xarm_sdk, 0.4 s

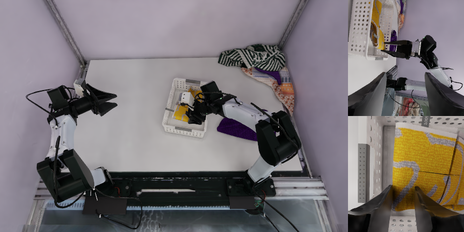R 298 -59 98, 14 72 -68, 99 -16 3, 25. L 298 260 256, 63 -75 -21, 8 -21 97, 50. Camera -182 -7 953, 50 2 -87, 0 -100 -3
right.set_servo_cartesian([298.2, -58.6, 97.8, 177.3, -47.1, 82.6])
right.set_gripper_position(245)
left.set_servo_cartesian([297.6, 260.1, 256.2, 102.4, -4.2, 39.0])
left.set_gripper_position(500)

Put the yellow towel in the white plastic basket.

right.set_servo_cartesian([292.4, -62.1, 86.2, 180.5, -45.6, 80.1])
right.set_gripper_position(0)
left.set_servo_cartesian([297.4, 259.9, 255.9, 102.4, -4.2, 39.0])
left.set_gripper_position(504)
